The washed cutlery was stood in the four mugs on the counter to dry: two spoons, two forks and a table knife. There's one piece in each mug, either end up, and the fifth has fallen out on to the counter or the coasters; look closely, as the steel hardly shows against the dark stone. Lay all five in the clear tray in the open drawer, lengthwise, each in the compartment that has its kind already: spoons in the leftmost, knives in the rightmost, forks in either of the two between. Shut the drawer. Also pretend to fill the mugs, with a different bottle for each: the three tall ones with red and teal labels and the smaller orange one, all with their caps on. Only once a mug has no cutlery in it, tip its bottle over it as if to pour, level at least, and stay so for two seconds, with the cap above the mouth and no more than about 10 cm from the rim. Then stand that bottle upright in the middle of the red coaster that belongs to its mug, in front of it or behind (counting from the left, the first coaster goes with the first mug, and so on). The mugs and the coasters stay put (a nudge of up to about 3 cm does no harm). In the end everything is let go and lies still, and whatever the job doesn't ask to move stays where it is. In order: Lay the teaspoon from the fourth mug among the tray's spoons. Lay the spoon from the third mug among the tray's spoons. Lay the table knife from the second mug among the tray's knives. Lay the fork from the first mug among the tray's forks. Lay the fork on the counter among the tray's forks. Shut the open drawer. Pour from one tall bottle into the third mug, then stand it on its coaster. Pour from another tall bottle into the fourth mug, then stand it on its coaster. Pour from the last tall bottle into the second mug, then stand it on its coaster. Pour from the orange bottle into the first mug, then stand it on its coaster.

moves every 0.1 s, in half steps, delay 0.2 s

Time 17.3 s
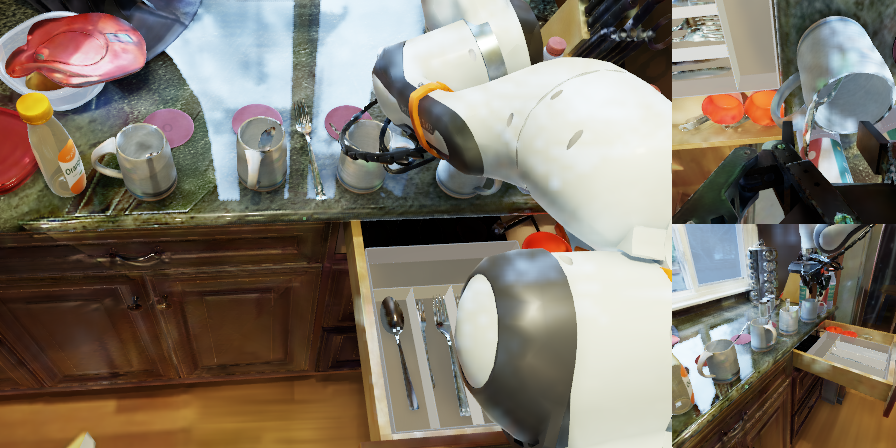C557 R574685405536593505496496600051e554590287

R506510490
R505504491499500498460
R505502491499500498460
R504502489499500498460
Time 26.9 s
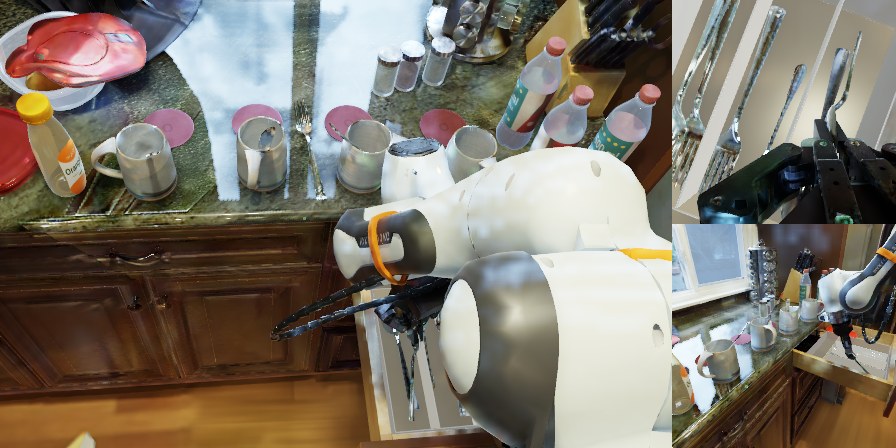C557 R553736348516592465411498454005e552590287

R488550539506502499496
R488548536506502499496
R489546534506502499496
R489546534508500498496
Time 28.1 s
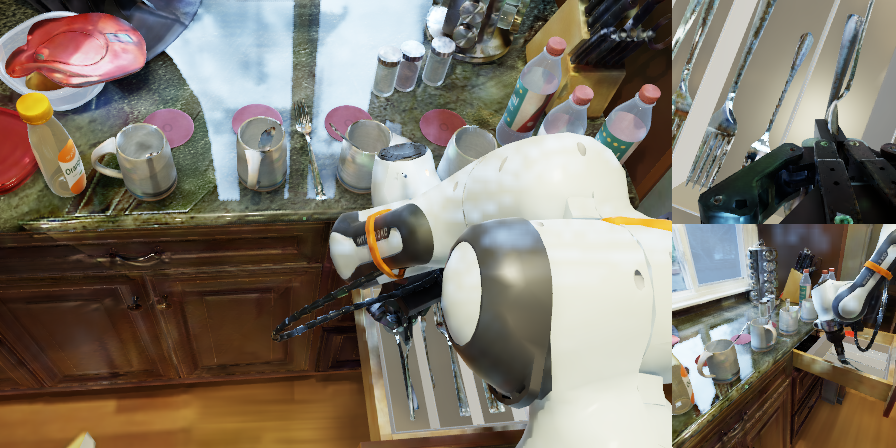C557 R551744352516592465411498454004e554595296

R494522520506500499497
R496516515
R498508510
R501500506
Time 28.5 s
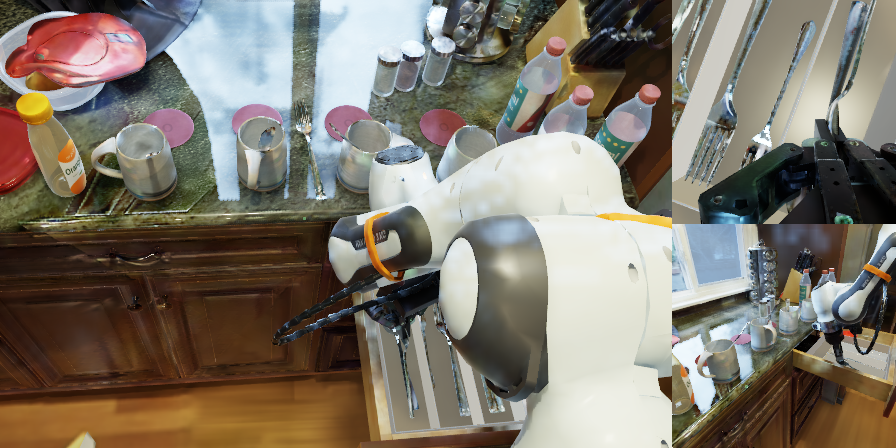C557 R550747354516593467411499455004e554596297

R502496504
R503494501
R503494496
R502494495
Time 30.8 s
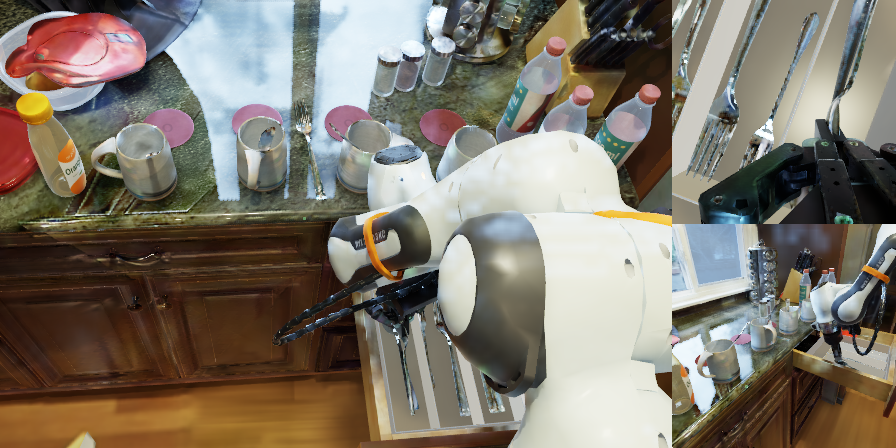C557 R551747355517593467411500455004e554596298

R500500500500500500513
hold
hold
hold
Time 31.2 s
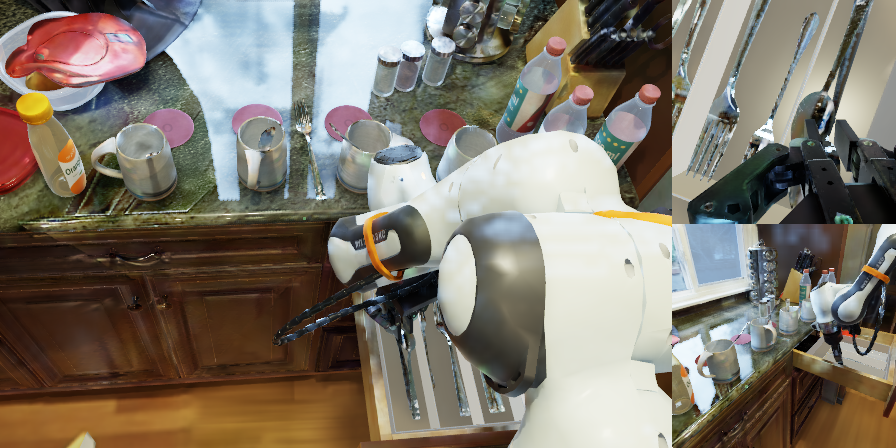C557 R551747355517593467411500455019e554596298

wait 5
R500488500
R500476500
R498440501
R498406501
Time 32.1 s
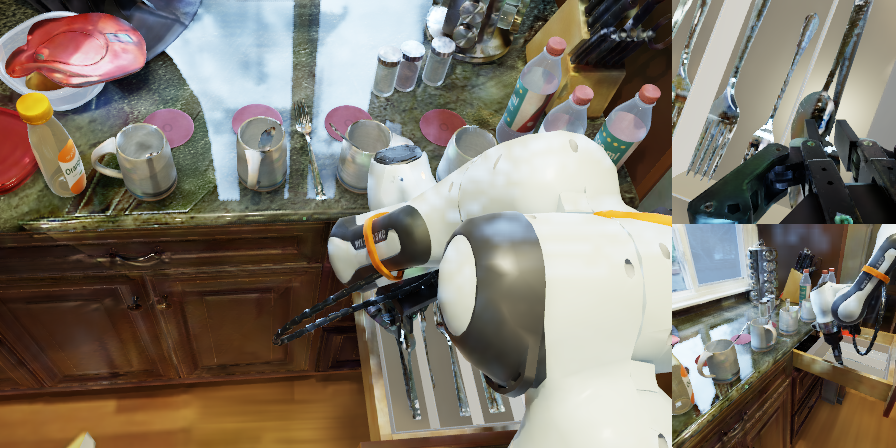C557 R551747355517593467411500455019e553596297

R482384522512498501509
R466376545521494503509
R450378559532492502516
R441384563537490503509
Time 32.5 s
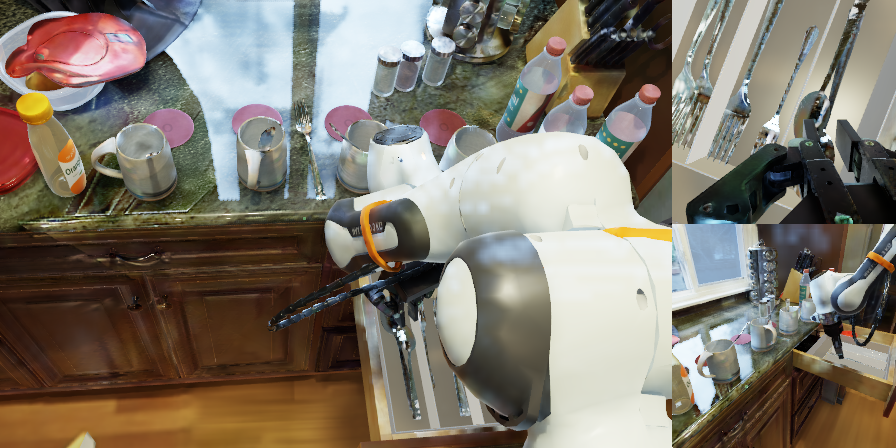C557 R550735357519594470412503453025e551592290

R439388562540488501515
R436392566545486501508
R434396567547486502512
R437396568550488503506
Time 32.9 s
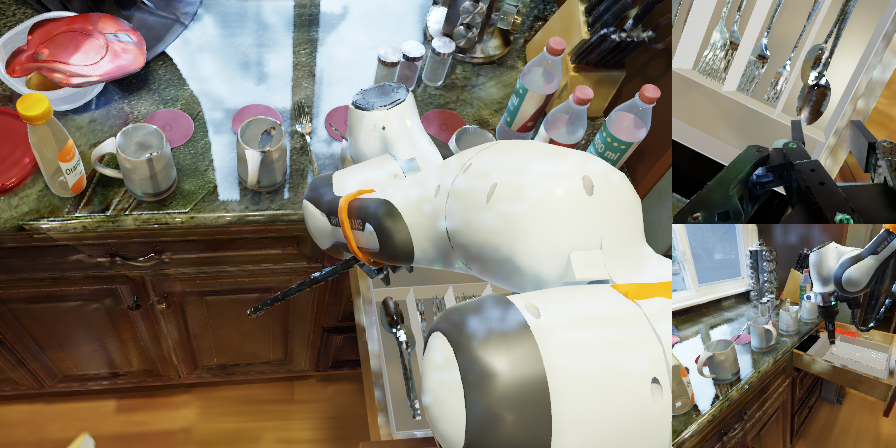C557 R543717368522597489415513448043e547586278

R439394567551488500500
R440392566551488500500
R440390566551488500500
R440390564551488500500
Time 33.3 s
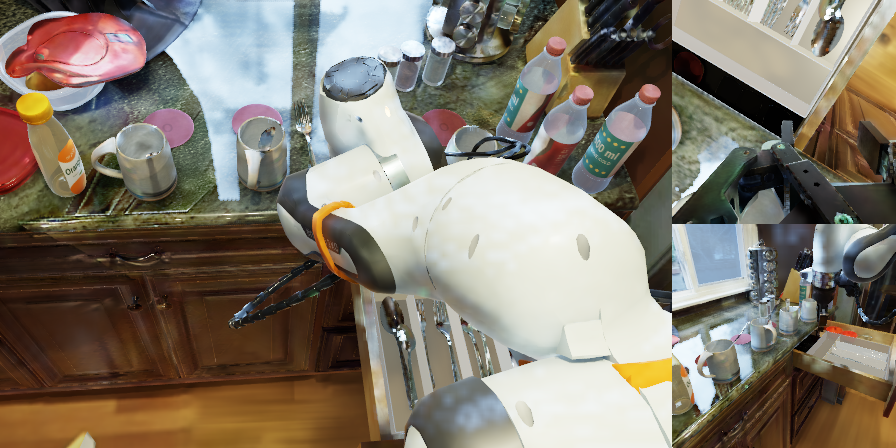C557 R534702377522597510419524446052e543583267

R441388561549488501500
R440386560547488500500
R440386560543488502500
R438382560538490502500
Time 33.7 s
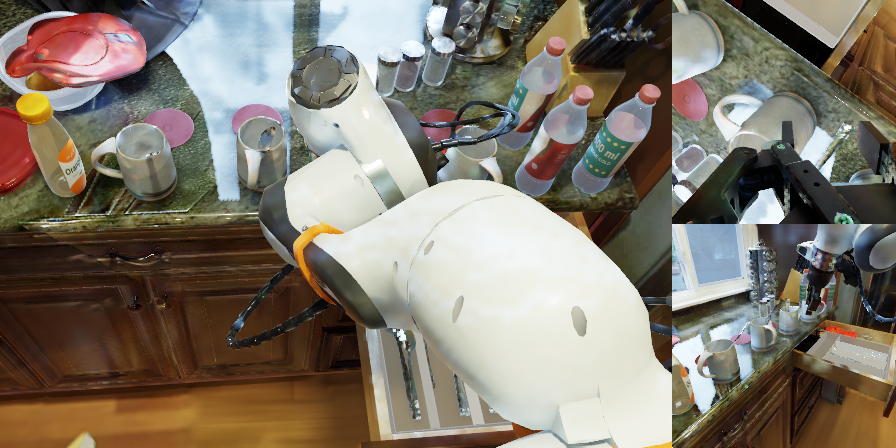C557 R525683388522590538425541448052e540582257

R454416548527494505500
R470450534516498506500
R482482524510500506500
R488496521505500506500
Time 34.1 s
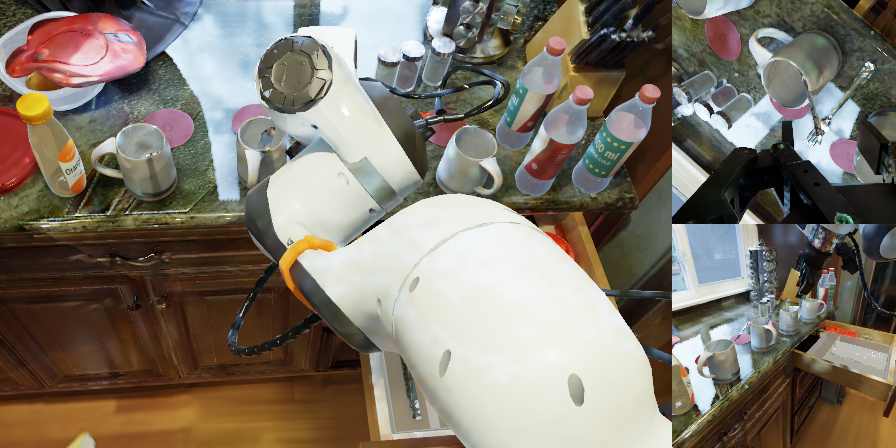C557 R518667394521582553429550451052e538582251

R487498519505500506500
R487500519505500506500
R491502518503500505500
R493504514
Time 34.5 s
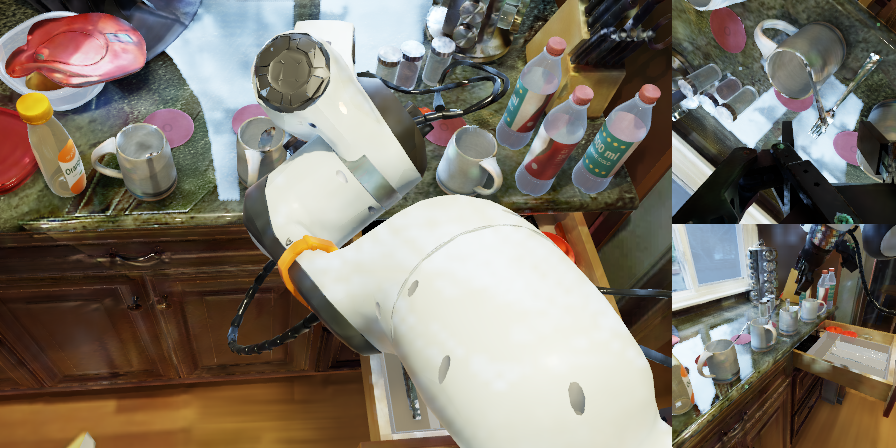C557 R517666395521581555429551452052e538582251

R496502511
R499500507
R500498504
hold
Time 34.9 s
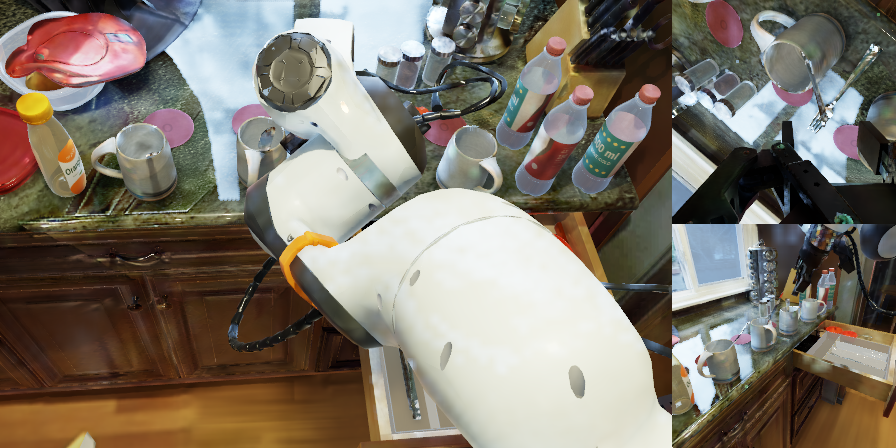C557 R516666396519581556427550453052e539582252

hold
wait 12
R504510503506510504500
R506518508511522508500
R506526513514530511500
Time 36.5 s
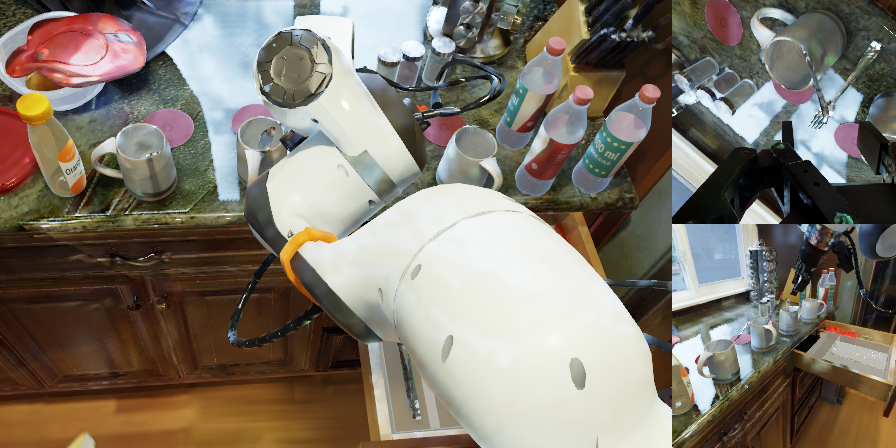C557 R516666397519581556427550453052e538582253

R503534516516534515500
R500538520517534518500
R500540522518534520500
R503548534512524516500
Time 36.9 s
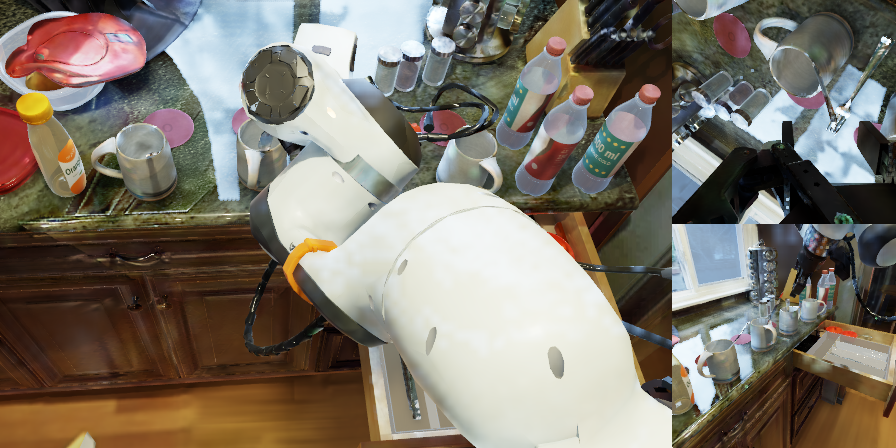C557 R518668398525577558420550468052e537583255

R508556545508514512500
R509556551504506509500
R506556555502502510500
R499546549500500509500
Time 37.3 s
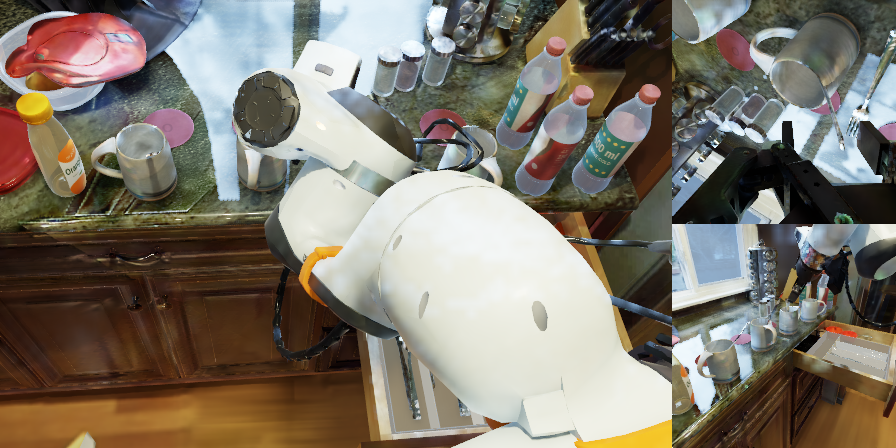C557 R520675401530575560415549481052e537583260

R493536541500500509500
R488522530502498508500
R488512521501498506500
R488506512501500506460
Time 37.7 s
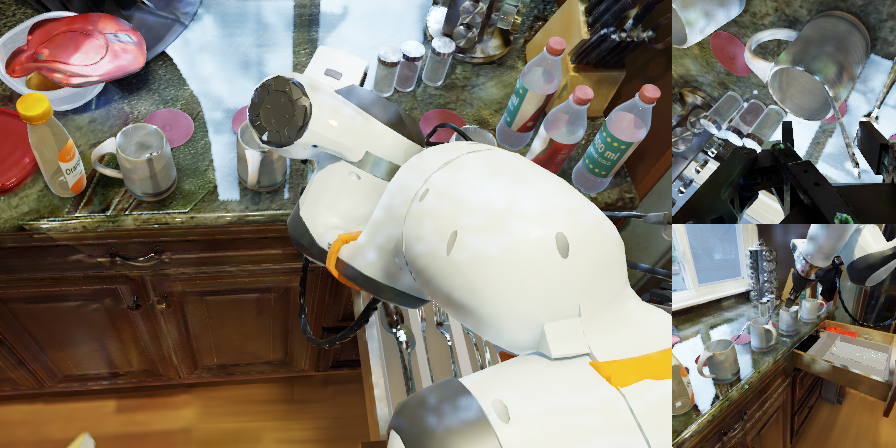C557 R522681406529575559414548482052e541584268

R487504510503500505460
R488504508503500505460
R491504509502500504463
R493504508500498504474
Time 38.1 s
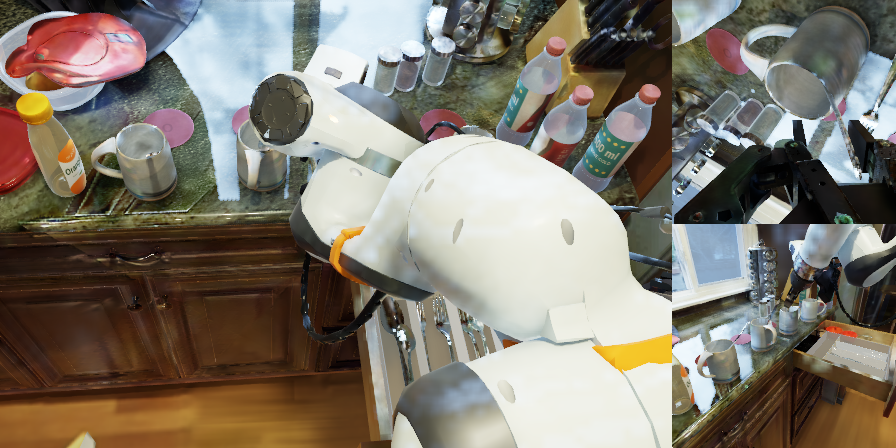C557 R522682407528575560414547482032e542584270

R496504506500498504484
R498504505499500503495
hold
hold
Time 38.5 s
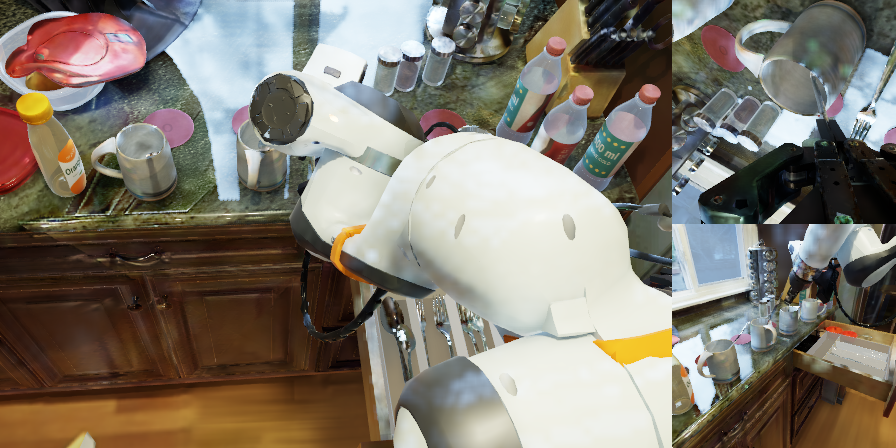C557 R521682408527575560413546482004e542584271

R499504498
R499504498
R499504498
R499504498
R499504498
R498494496
R497482495
R492450493
R488418488
R483374484
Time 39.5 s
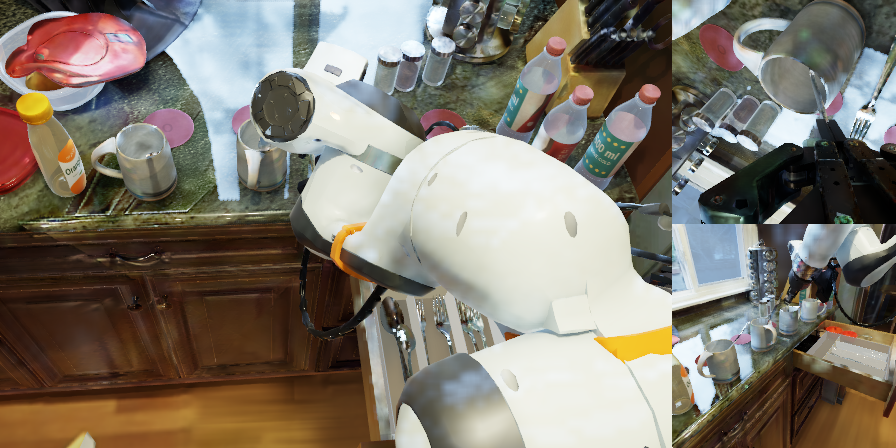C557 R521681409526576560412545482004e542584271

R484342475503498492497
R487326468505500491497
R487326464502500490497
R495372467503500492497
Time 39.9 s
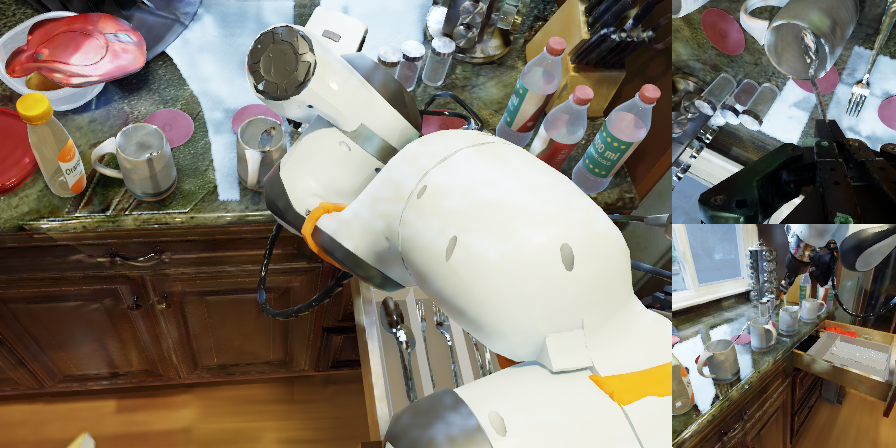C557 R517668409524577559411542481004e540583266

R502422472501500493497
R508466479
R509486482
R510490484
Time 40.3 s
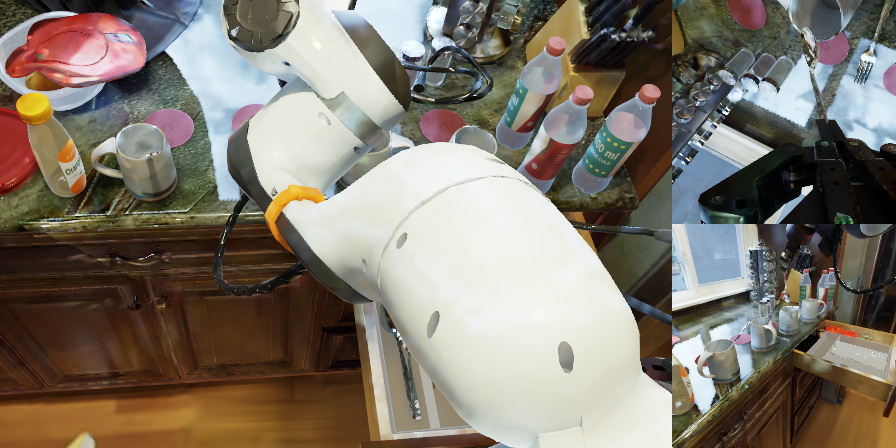C557 R515651407525575561412544482004e537583257

R508490483
R506488484
R503488488
R502490490
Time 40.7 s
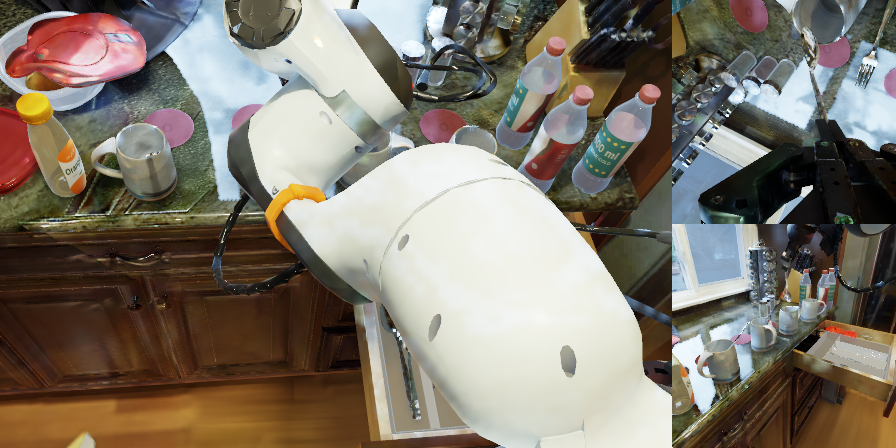C557 R515651406526576560412545482004e537583256

R503494492
R502500495
R503504496
R502504499
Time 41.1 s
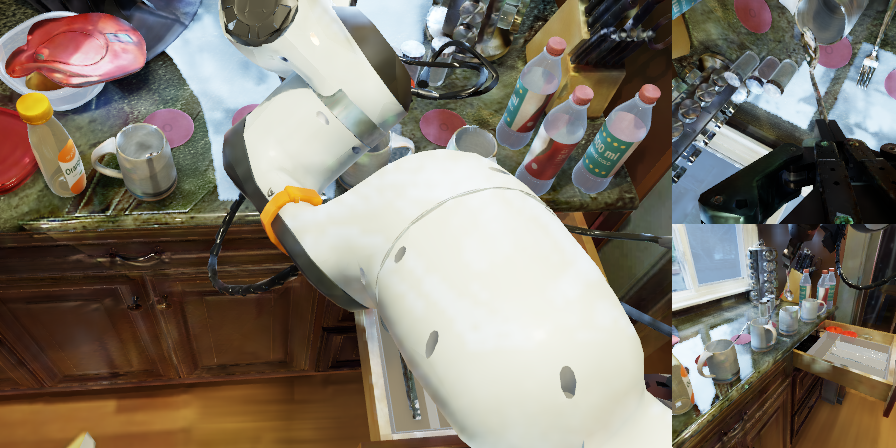C557 R516649405527575560413546482004e536583255

hold
hold
R497500504
R497500504
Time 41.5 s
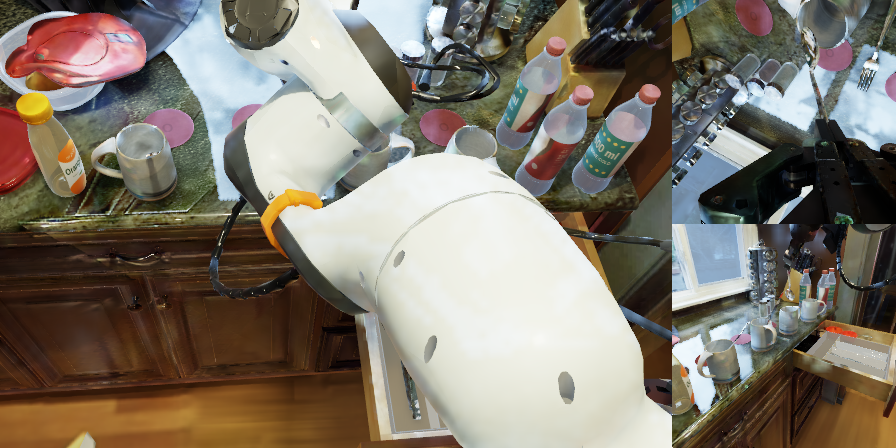C557 R516649404527575560413546482004e536583254

R497500504
R497500504
R497500504
R497500504
R497500504
R497500504
R497500504
R497500504
R510514480491504504497
R525526455481506507497
R539538433473510508497
R536528441478508504497
R539530433475508503497
R540538426471510505497
